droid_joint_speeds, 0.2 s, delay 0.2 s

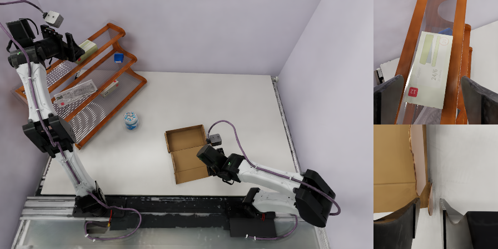R joints 55 65 32 -33 26 35, 169 -160 45, 57 4 -82, 22 -97 10, 28. L joints 23 119 135 -44 44 19, 529 414 351, 86 -39 -33, -41 -91 2, 73. Camera -184 1 969, 52 -4 -85, 0 -100 5

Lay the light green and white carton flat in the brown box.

[0.00, 0.00, 0.00, 0.00, 0.00, 0.00, 0.68, 0.00, 0.05, 0.08, -0.02, -0.01, 0.00, 0.15]
